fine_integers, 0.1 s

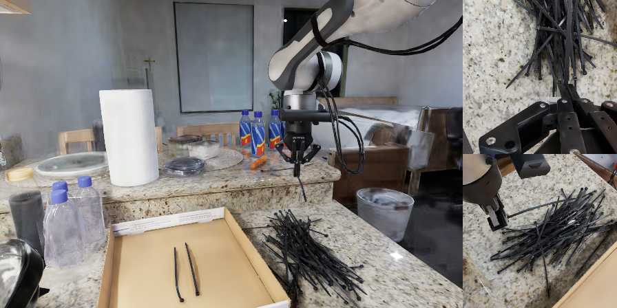R 606 -54 163, -12 10 -99, 51 86 2, 4. Camera 12 449 417, 87 -43 -25, -45 -89 -2
60566,-5420,16342,-7891,-28965,-934,394

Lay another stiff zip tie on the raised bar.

60673,-5829,16383,-7879,-28825,-619,20
